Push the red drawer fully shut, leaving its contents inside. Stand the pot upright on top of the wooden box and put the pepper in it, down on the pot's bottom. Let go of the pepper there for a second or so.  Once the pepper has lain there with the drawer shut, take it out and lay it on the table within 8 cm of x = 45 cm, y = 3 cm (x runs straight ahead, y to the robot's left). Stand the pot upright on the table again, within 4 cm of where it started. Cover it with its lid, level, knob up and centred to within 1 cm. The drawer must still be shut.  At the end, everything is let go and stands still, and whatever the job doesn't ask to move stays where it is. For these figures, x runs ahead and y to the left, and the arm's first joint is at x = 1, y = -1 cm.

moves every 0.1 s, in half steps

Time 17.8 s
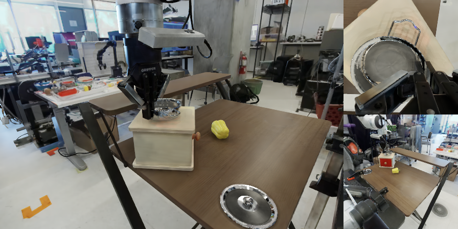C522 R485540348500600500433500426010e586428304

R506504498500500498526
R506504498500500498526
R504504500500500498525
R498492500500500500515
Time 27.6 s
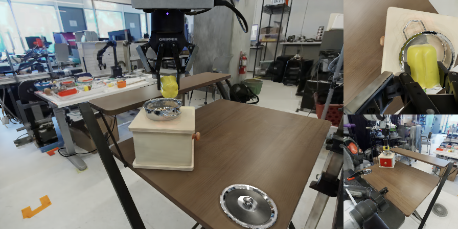C522 R496526357498600498400497496040e593413303

R468504495504498494490
R484500498504500494490
R494496500504500494490
R500494502504500494490
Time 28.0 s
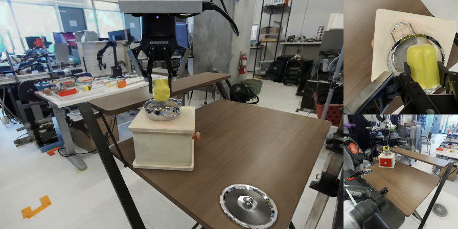C522 R492528356497600498400497496040e591417303

R506492502504498494490
R508492502504498494490
R510492502504498494490
R508494500502500494490
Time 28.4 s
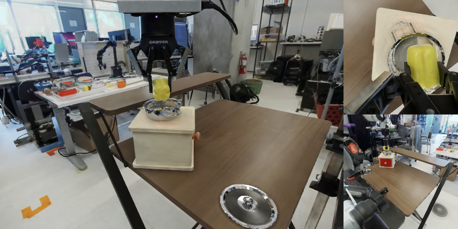C522 R492527356499600499400499495040e591417303

R506496500
R504496500
hold
hold
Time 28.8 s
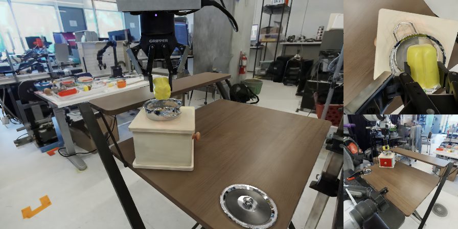C522 R493527356500600499400500496040e591417303

hold
R500502502
R500506502
R496516504
R494524506
R494532506
R492536506
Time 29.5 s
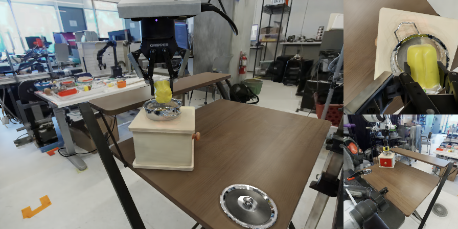C522 R493529356502600499400502495040e590419303

R492538506
R490538506
R488536506
R490536506500500506490
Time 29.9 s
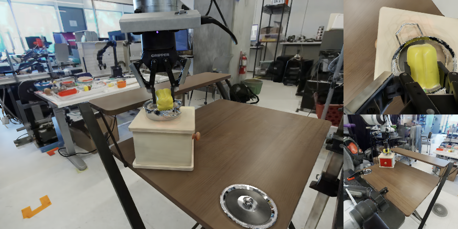C522 R494534356503600500400503495040e589421304

R490530504500500506490
R490526504500500506490
R490518502500500506490
R490512502498500508490
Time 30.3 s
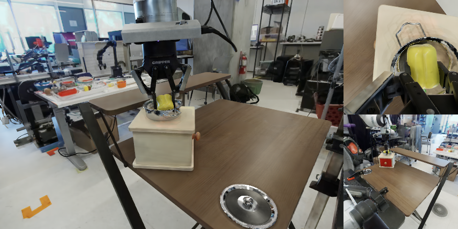C522 R494538357503600500400503495040e588423304

R490508500498500508490
R490506500498500506490
R492506500498500506490
R492506498498500506490
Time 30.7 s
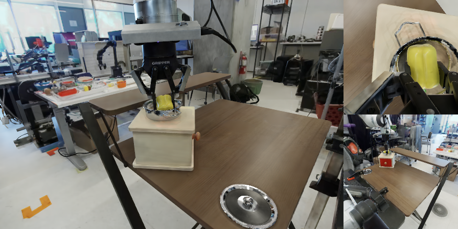C522 R494538357503600501400503495040e588423304

R492506498498500506490
R494506498498500506490
R496504496496500504515
R500502496496500502515
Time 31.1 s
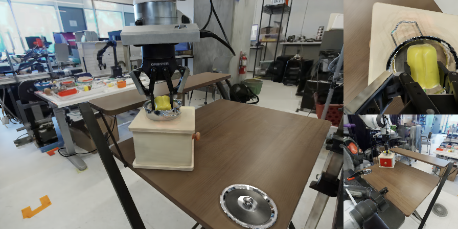C522 R493539357501600501400501495044e588424304

R502500496496500502515
R502498498498500502509
R502496498
R502492496
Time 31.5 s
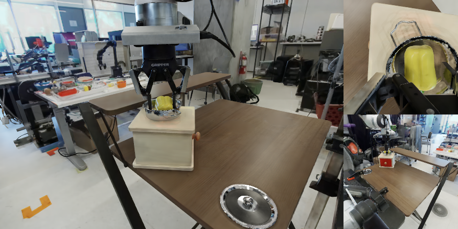C522 R493539357500600500400500496056e588424305

R502482496
R502470496
R502456498
R504446496
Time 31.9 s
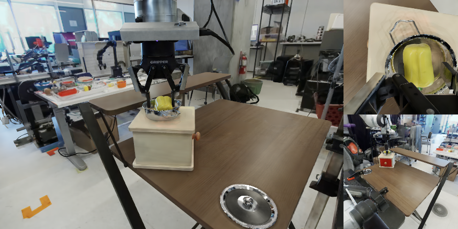C522 R492537357499600500400499496056e589423305

R508450496
R514456494
R518468494500500494500
R520478493500498494500
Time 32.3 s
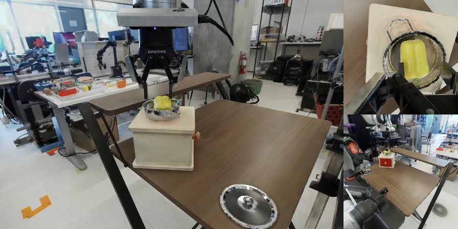C522 R491532357497600500400497496056e590420304

R520484495500498494500
R518488496500498492500
R518488496500500494500
R516488496500500494500
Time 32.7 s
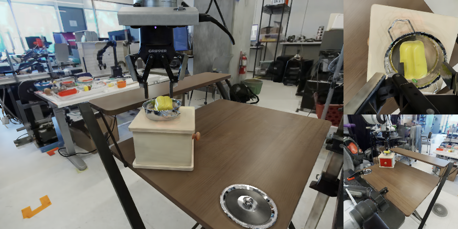C522 R491532357498600500400498496056e590420304

R516488496500500494500
R514488498
R512490500
R508494502
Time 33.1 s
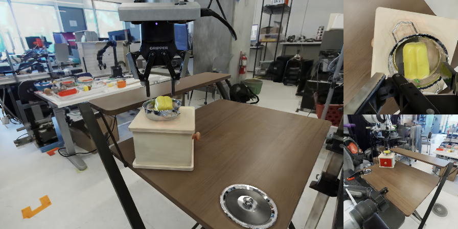C522 R492530356499600499400499495056e590419304

R506500502
hold
hold
hold
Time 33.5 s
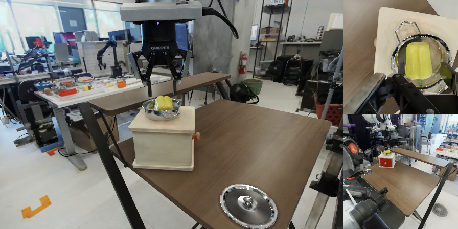C522 R493530356501600499400500495056e591418304

R496500502
R496500502
R496500502
R496500502
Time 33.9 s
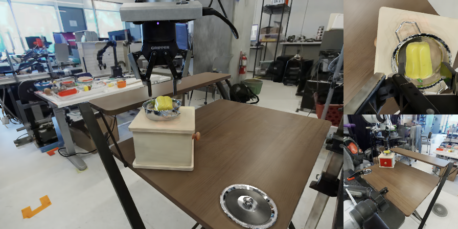C522 R493530356501600499400501495056e591418304

R496500502
R496500502
R496502502
R496504504
R496514506
R496524508
R496536510
R496548510
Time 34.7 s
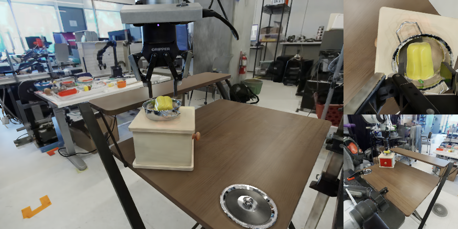C522 R494531356501600499400501496056e590419304

R494548510
R492546510
R490534508
R490524508
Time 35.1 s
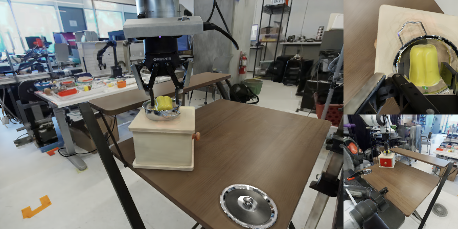C522 R494536357502600500400502496056e589421304

R488516506
R488514506
R488514506
R488512506
R488512504
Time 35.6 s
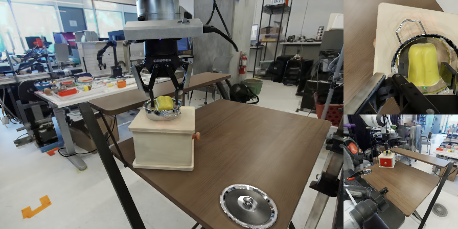C522 R494537357501600501400501496056e589422304

R490510502
R492506500498500502460
R494504498498500502460
R496500498498498502460
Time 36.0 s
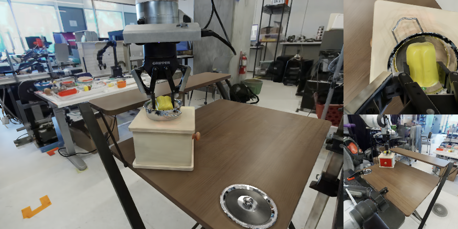C522 R493538358500600500400500496042e589423305

R498498496498498500460
R500500496500498500460
R500500498500498500460
R502496498500498500460
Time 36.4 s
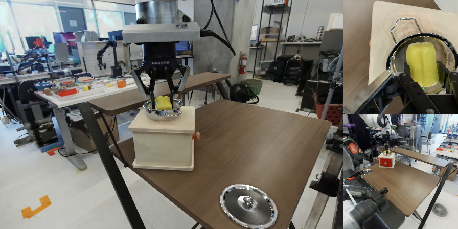C522 R493538358500600500400500496041e589423305

R502494498
R504482494
R506470492
R506456492
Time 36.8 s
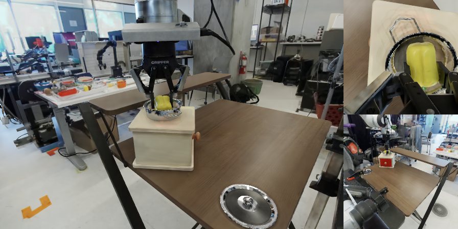C522 R492537358500600500400500495041e589423305

R510442490
R518428490
R526418487
R550422487
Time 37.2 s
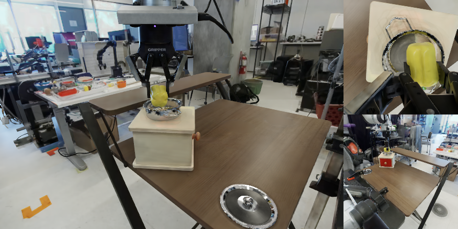C522 R490530358497600500400497495041e591419305

R572432488500500494490
R608456489500500492490
R638474488500500492490
R668492489502500494490
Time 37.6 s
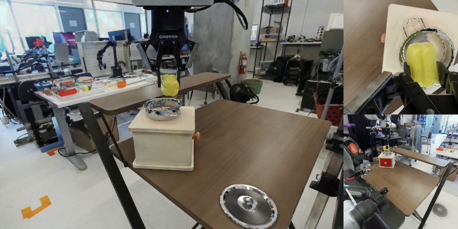C522 R499525358498600499400498496041e596411304

R692502487
R714506482
R725506478
R729504474
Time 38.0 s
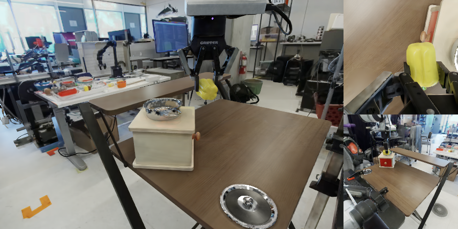C522 R524529360499600500400499497041e605399303

R729506472
R723518470
R715530470
R695554471
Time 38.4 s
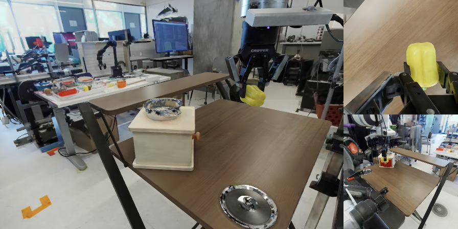C522 R552535360500600500400500497041e615390303

R675574471
R639590472
R609602473
R573602480
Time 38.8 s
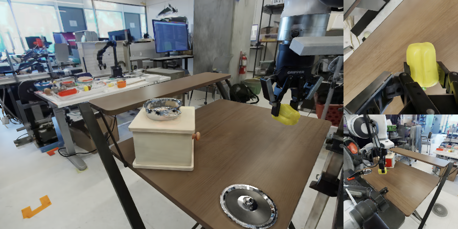C522 R572548358500600500400500496041e617391308

R550600487
R532584489
R520570491
R510552496
